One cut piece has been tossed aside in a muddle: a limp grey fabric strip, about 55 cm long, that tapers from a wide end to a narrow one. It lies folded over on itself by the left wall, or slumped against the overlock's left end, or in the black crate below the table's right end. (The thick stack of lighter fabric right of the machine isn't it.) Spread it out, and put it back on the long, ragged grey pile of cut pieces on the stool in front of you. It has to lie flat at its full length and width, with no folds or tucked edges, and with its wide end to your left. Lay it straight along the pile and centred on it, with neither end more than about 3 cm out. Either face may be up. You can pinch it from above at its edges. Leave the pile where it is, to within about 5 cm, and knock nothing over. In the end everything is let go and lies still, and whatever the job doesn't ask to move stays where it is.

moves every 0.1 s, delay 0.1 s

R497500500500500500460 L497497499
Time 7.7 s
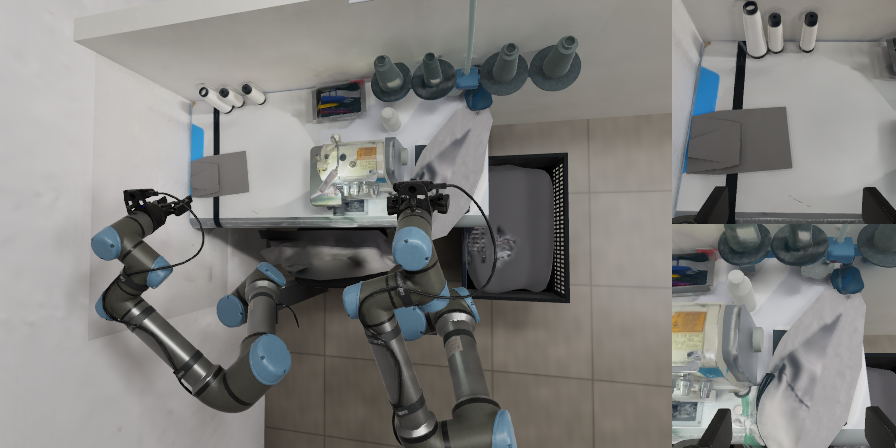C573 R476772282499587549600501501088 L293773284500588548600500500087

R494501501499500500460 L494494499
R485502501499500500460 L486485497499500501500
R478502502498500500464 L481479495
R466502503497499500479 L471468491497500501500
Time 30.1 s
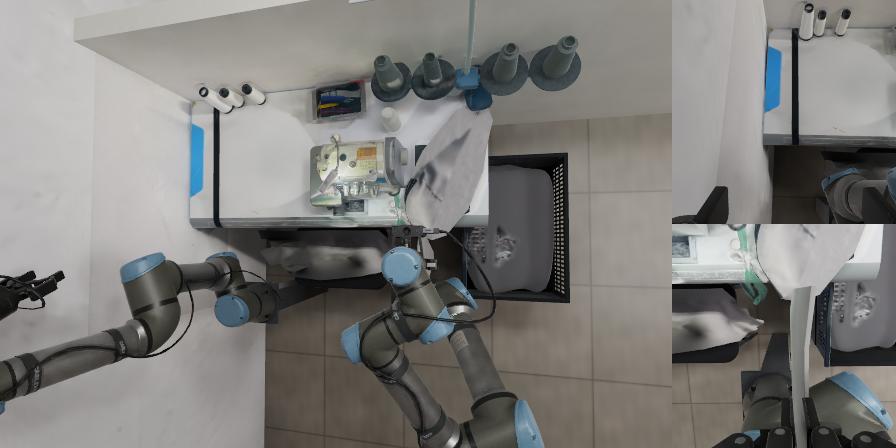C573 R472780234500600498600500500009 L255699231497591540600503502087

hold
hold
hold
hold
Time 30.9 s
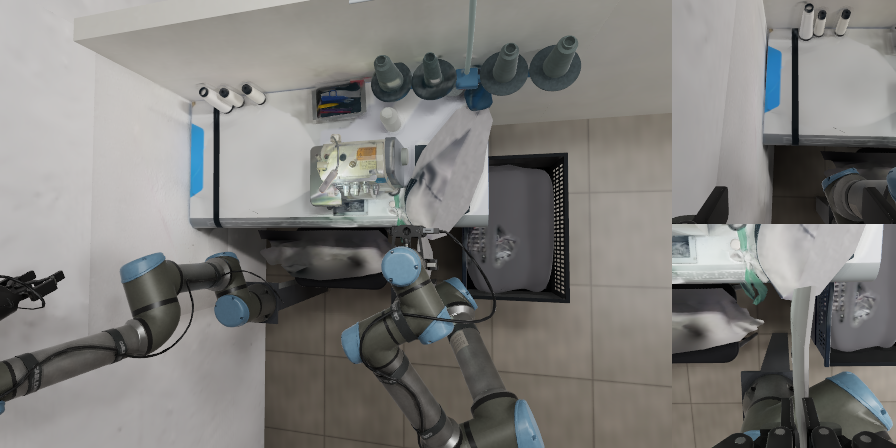C573 R472780234500600498600500500009 L255699231497591540600503502087

hold
hold
hold
hold
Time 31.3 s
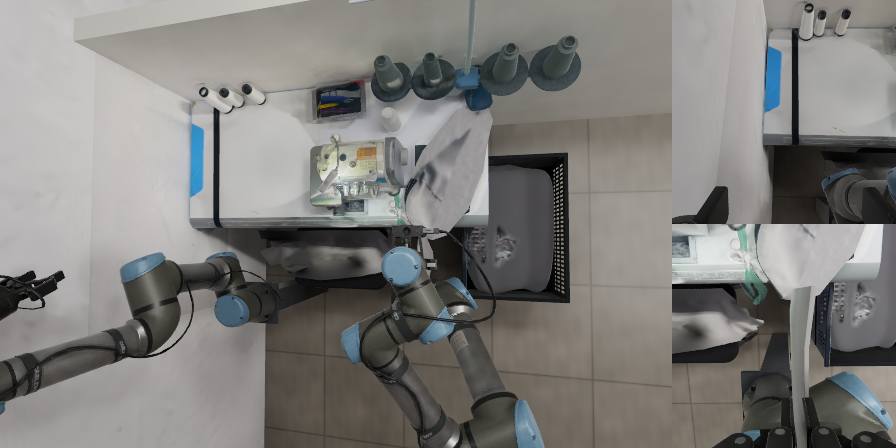C573 R472780234500600498600500500009 L255699231497591540600503502087

hold
hold
hold
hold
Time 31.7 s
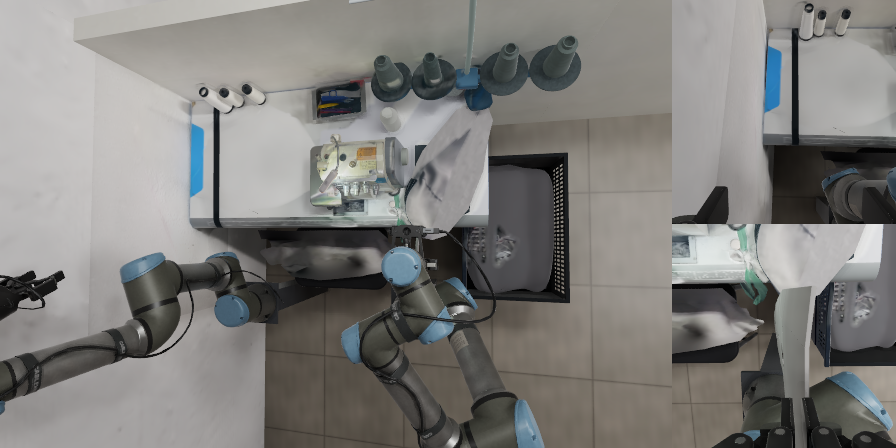C573 R472780234500600498600500500009 L255699231497591540600503502087

hold
hold
hold
hold
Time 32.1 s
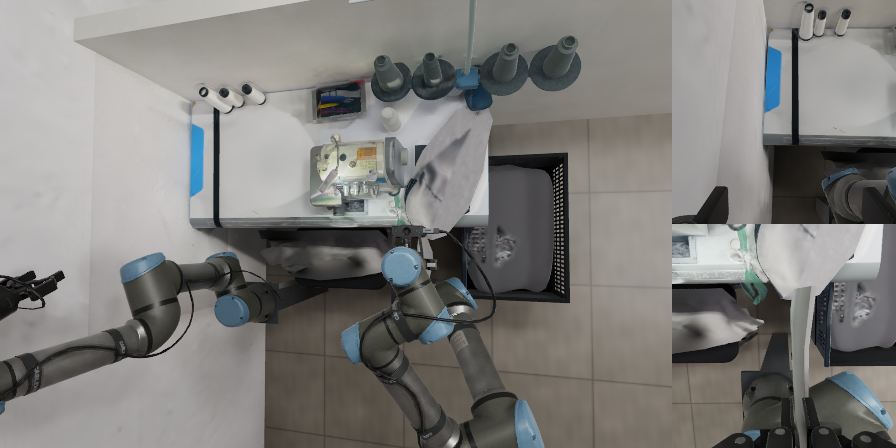C573 R472780234500600498600500500009 L255699231497591540600503502087

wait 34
R498500501
R496500501
R491500501
R487500500
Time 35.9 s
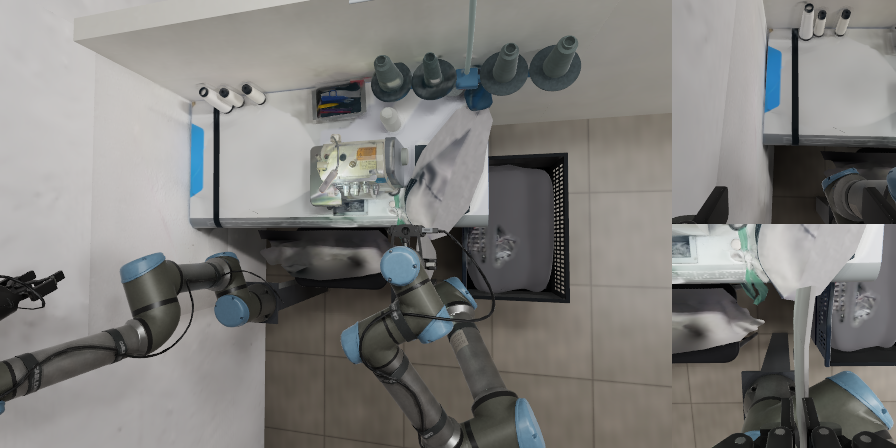C573 R470780235500600498600500500009 L255699231497591540600503502087

R481501500
R477502500
R471502501
R468501501
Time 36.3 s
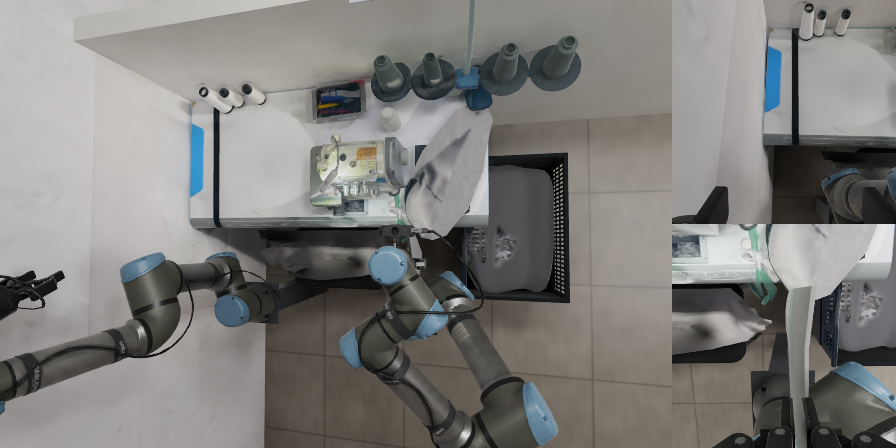C573 R464780235500600498600500500009 L255699231497591540600503502087

R461502501
R457503501
R451506501
R449508502
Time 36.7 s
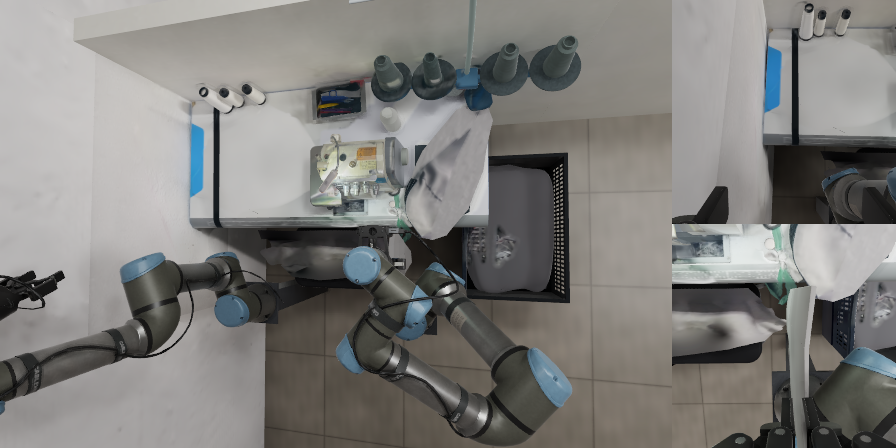C573 R448781235500600498600500500009 L255699231497591540600503502087

R445511502
R443513502
R441517501499501501492
R440520501
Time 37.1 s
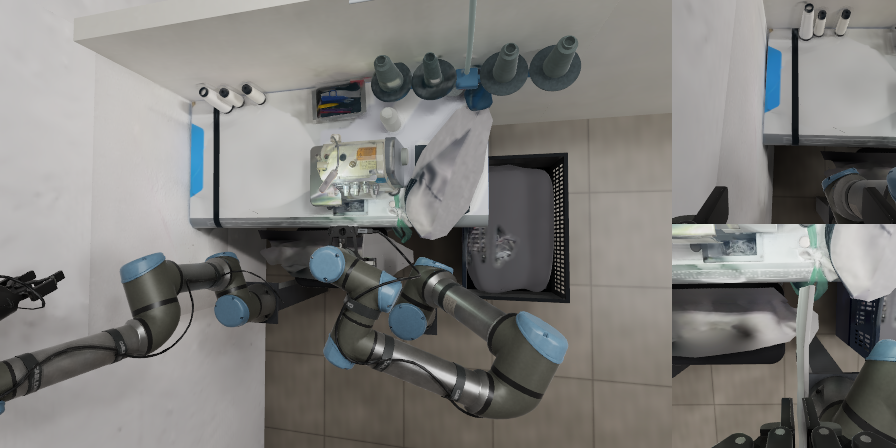C573 R430785235500600498600500500009 L255699231497591540600503502087

R442524502499500502492
R443526502500500502492
R446529502500500503492
R447531501501500503492
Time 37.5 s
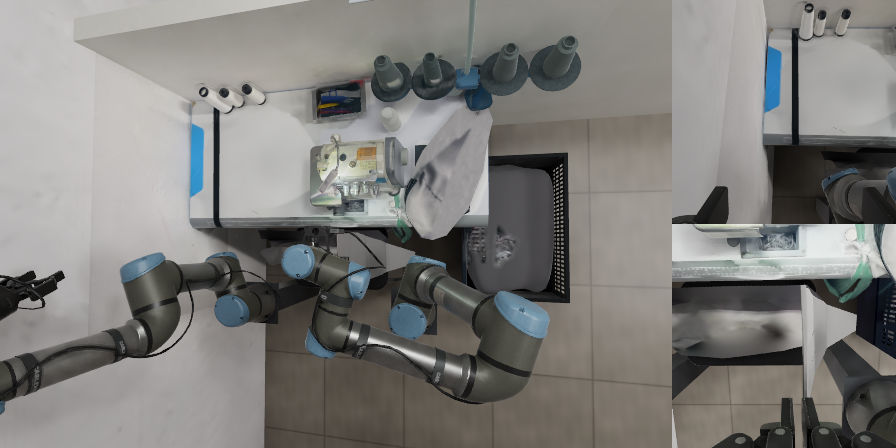C573 R407795235497600498600503499009 L255699231497591540600503502087

R448536501501500504492
R448539501501500505492
R450542502500500505492
R451541501500500506492
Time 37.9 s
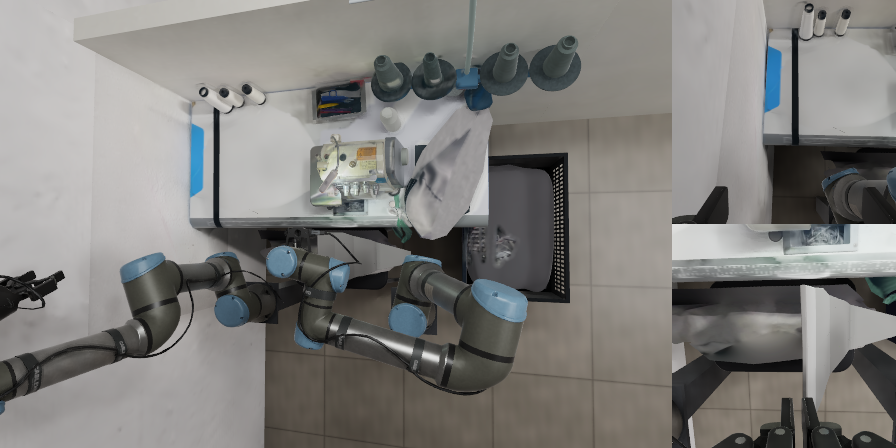C573 R388808235491600498600509499009 L255699231497591540600503502087

R452543501500500506492
R451544501501500507492
R452546501501500507492
R453545501501500508492
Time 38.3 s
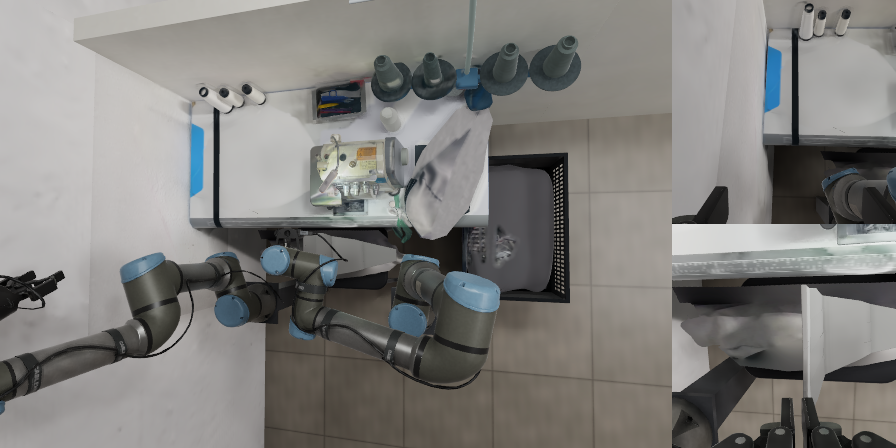C573 R370824234483598499598517499009 L255699231497591540600503502087

R454544501500500507492
R455544501500500507492
R454546501500500506492
R455548501501500506492
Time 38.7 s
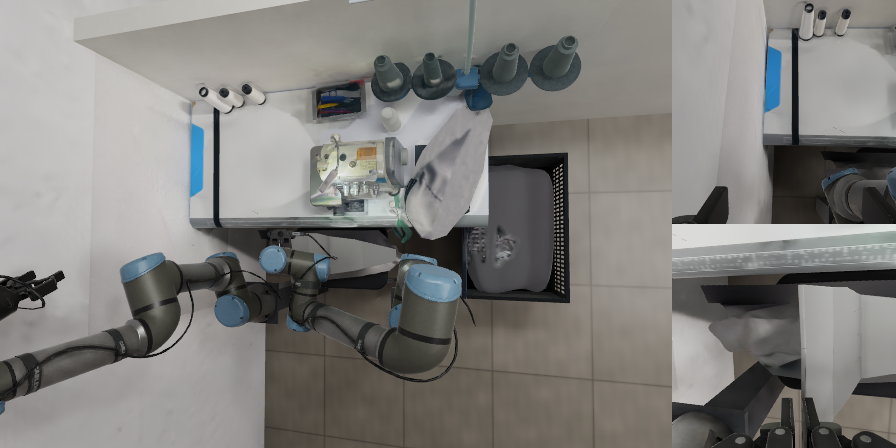C573 R356837235475597499597525499009 L255699231497591540600503502087

R455549501501500505492
R457548500501500504492
R459548501500500503492
R459547501500500503492
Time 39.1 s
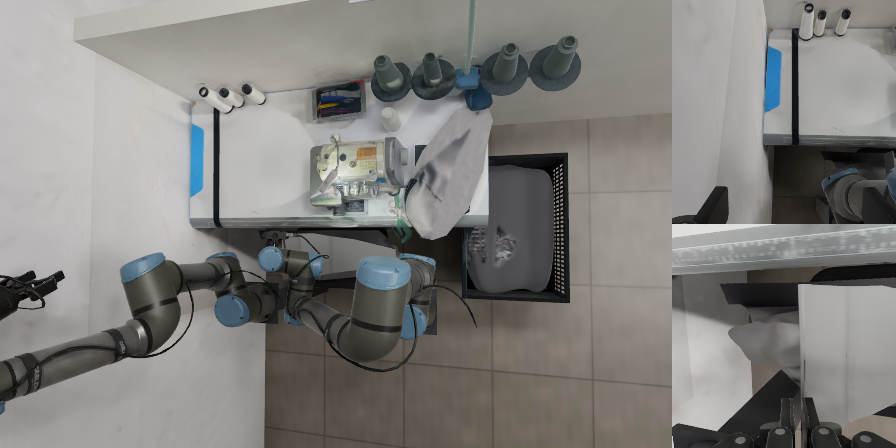C573 R340855234469595500595531499009 L255699231497591540600503502087

R460549502500501503492
R460550501500500503492
R463549501
R466548501
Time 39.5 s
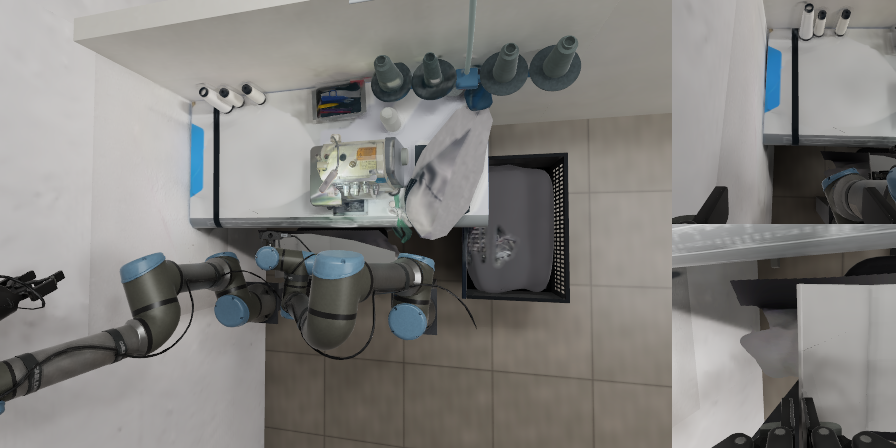C573 R326873234466594500594534499009 L255699231497591540600503502087

R470545500501500501492
R472543501
R475539500
R477537501
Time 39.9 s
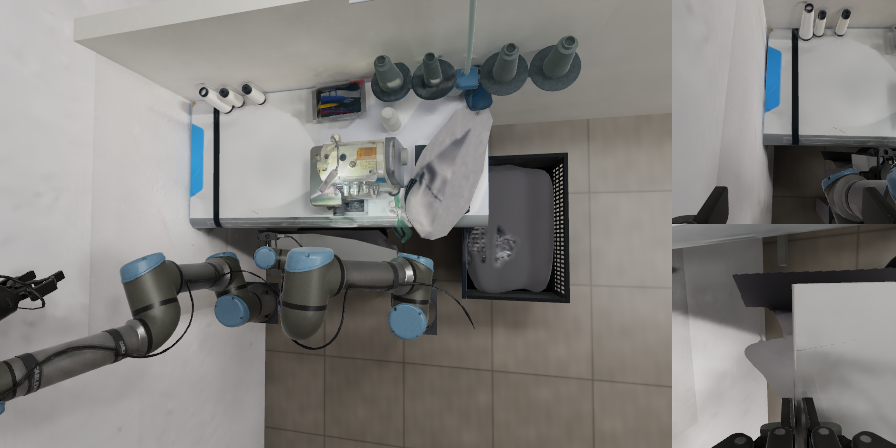C573 R314890234465594500594535500009 L255699231497591540600503502087

R482532500
R484528501
R488523500
R489520500
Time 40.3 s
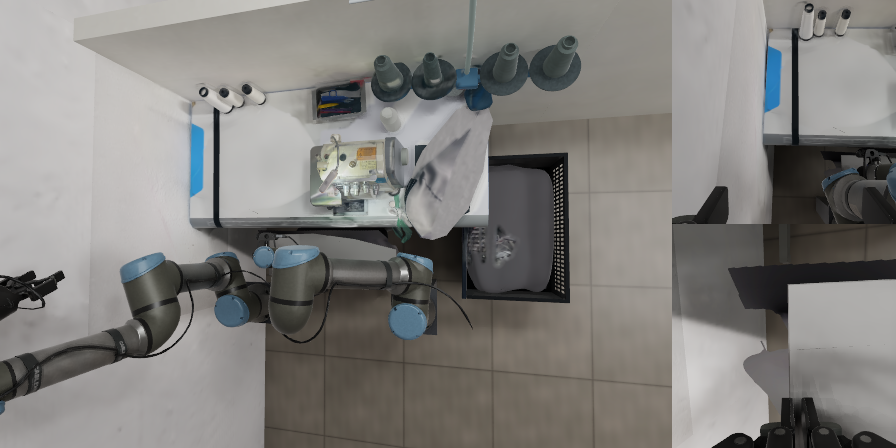C573 R308900234465594500594535500009 L255699231497591540600503502087

R493515500
R494512500
R496508500
R497506500
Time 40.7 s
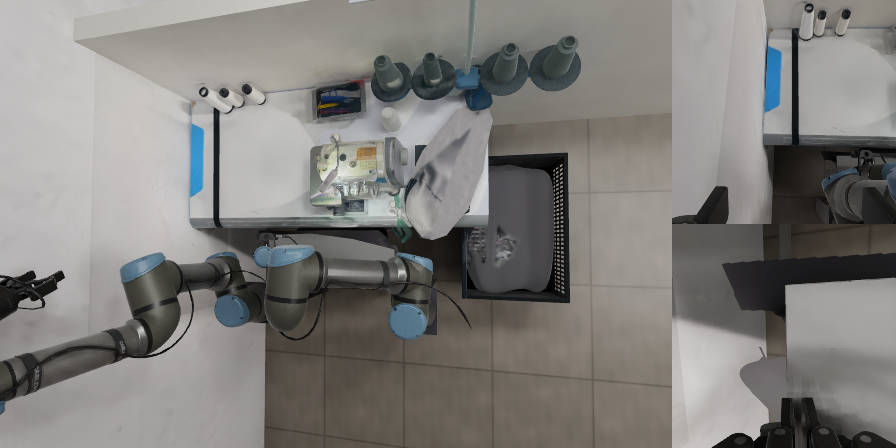C573 R306906234465594500594535500009 L255699231497591540600503502087

R498502500
hold
hold
hold
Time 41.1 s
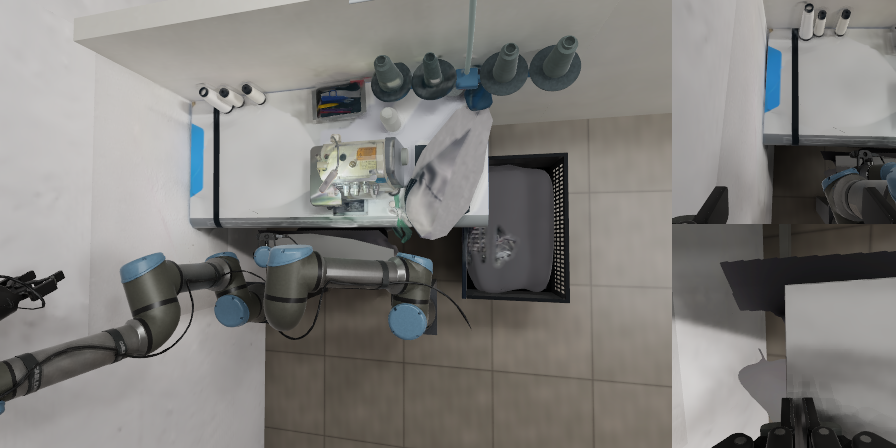C573 R305907234465594500594535500009 L255699231497591540600503502087

R499500500500500500527
R499500500500500500527
R500500500500500500527
R501500500500500500515
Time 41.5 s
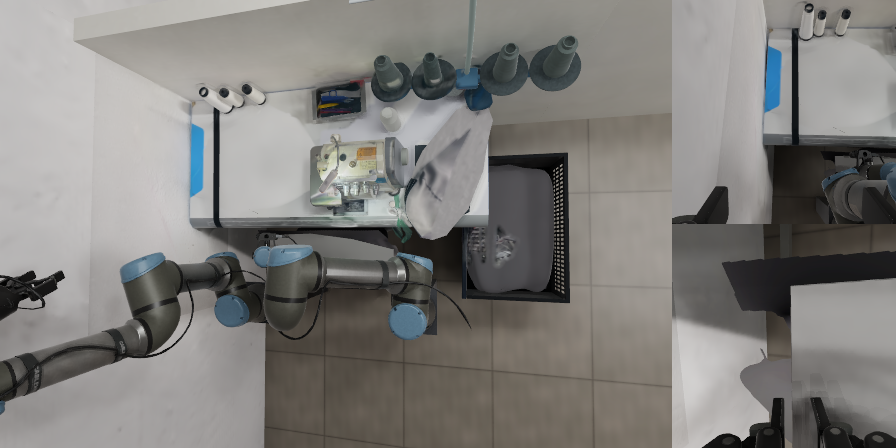C573 R305907234465594500593535500032 L255699231497591540600503502087

hold
hold
hold
hold
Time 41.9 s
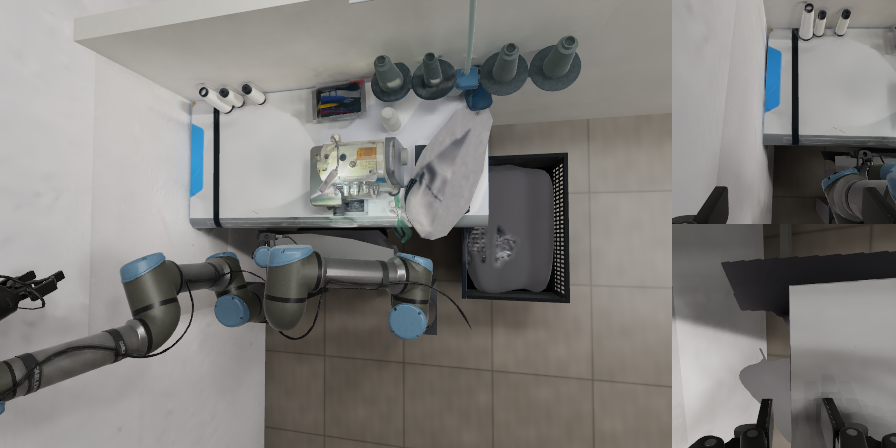C573 R305907234465594500594535500036 L255699231497591540600503502087

hold
hold
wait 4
R513482498
R526463496
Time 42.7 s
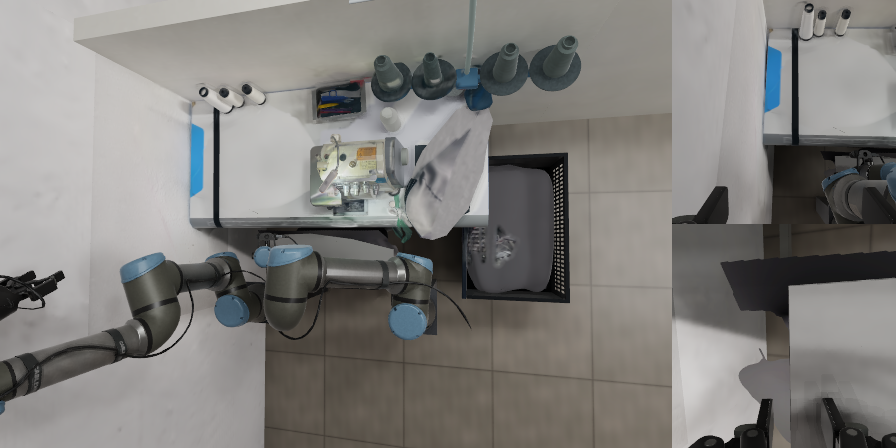C573 R306906234465594500594535500036 L255699231497591540600503502087

R536449495500500501500
R535449495
R536450495
R537449495
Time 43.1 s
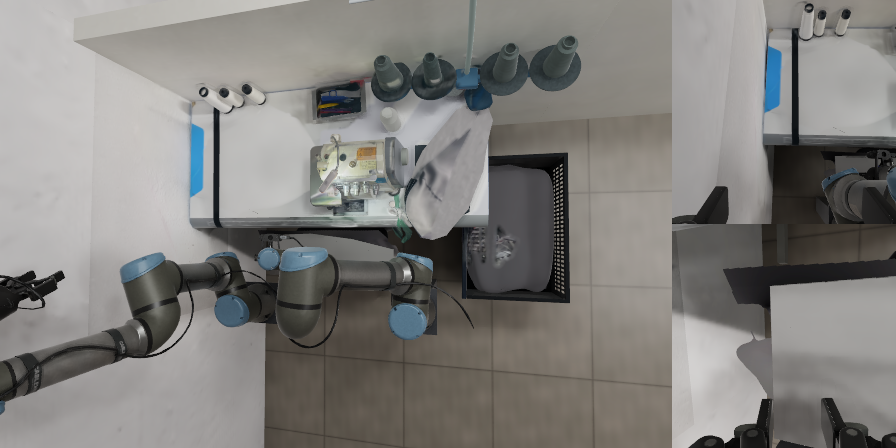C573 R317890233464593500593536499036 L255699231497591540600503502087

R538450495500500497500
R538451495500500495500
R539452495500500493500
R540452495499500493500
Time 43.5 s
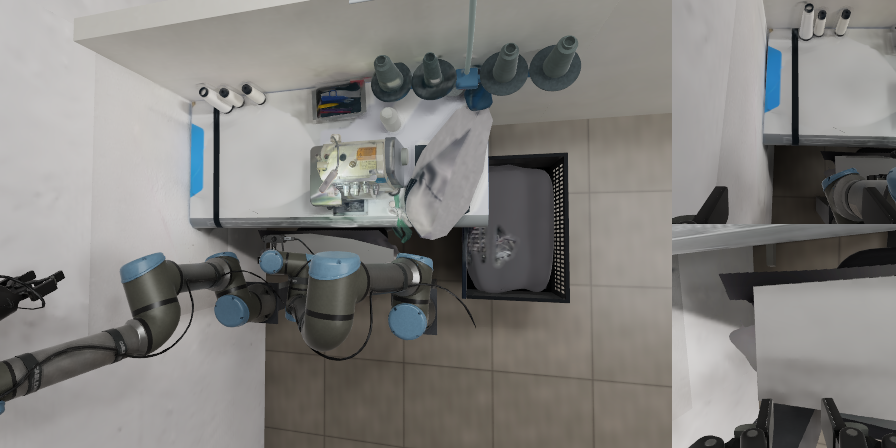C573 R331872232467595501595533499036 L255699231497591540600503502087

R540452495499500491500
R540452496499500490500
R540452496500500489500
R540452496500500489500
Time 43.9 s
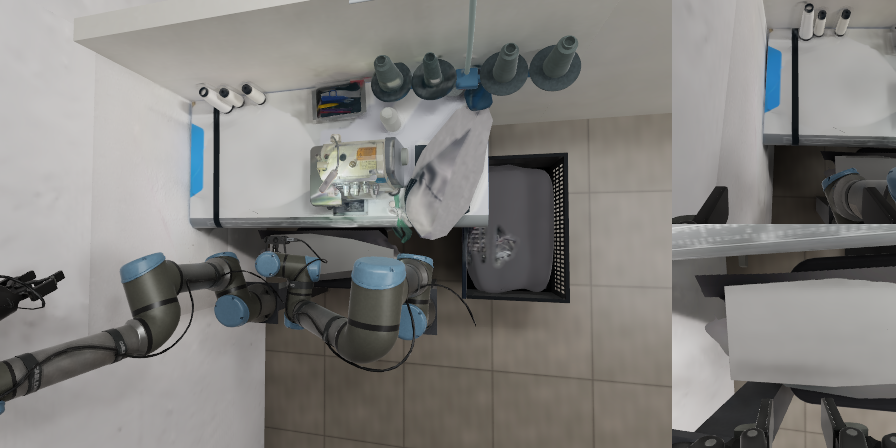C573 R346855230479598500598521499036 L255699231497591540600503502087

R540451495500500489500
R540451495499500489500
R540451495500500490500
R540452496500500489500
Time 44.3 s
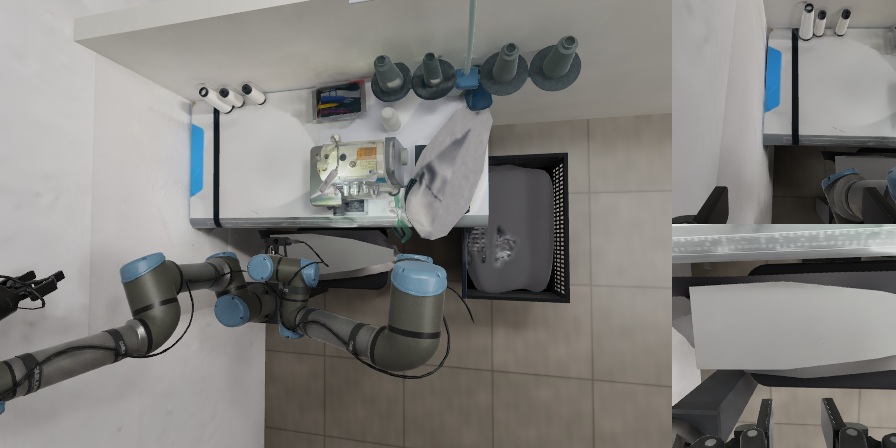C573 R363835229494600500600506499036 L255699231497591540600503502087

R525469498500500493500
R510486499499500497500
hold
hold
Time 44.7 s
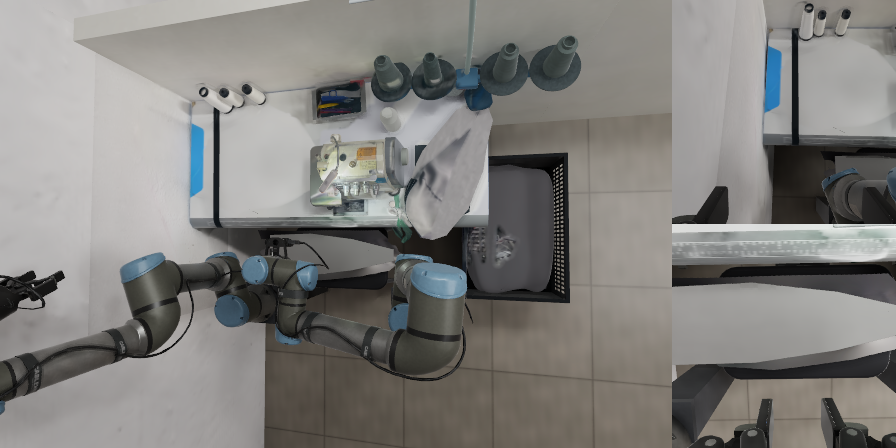C573 R369827229500600500600500499036 L255699231497591540600503502087

hold
hold
hold
hold
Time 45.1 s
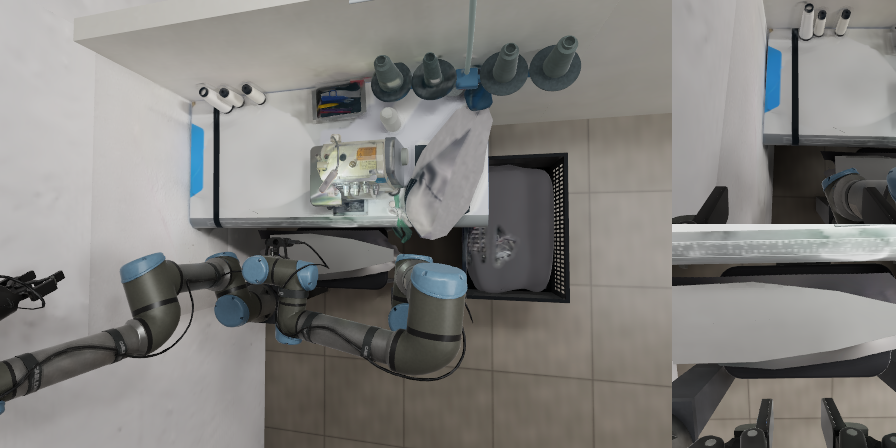C573 R369827229500600500600500499036 L255699231497591540600503502087

hold
hold
hold
hold
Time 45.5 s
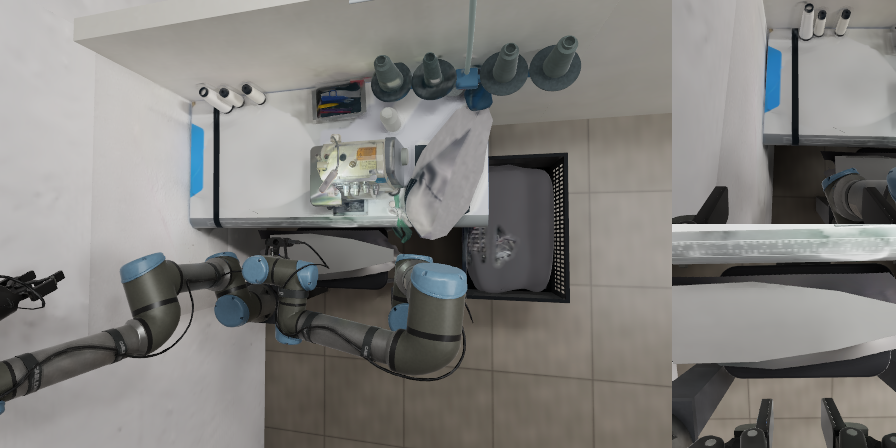C573 R369827229500600500600500499036 L255699231497591540600503502087

hold
hold
hold
hold
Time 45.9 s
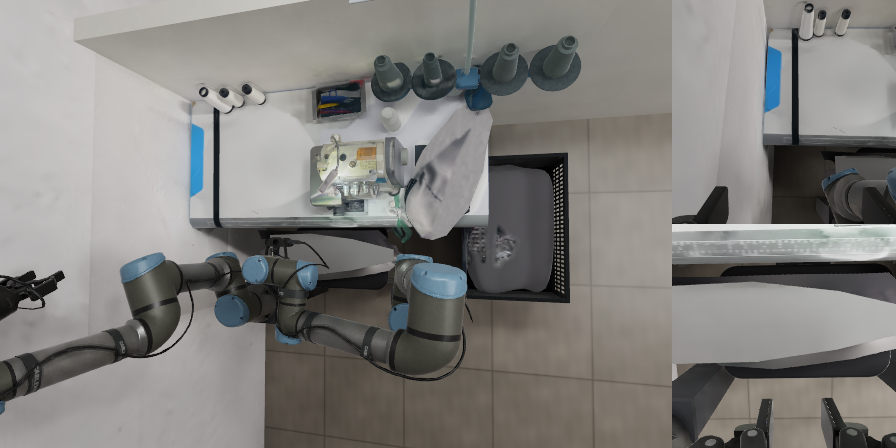C573 R369827229500600500600500499036 L255699231497591540600503502087

done
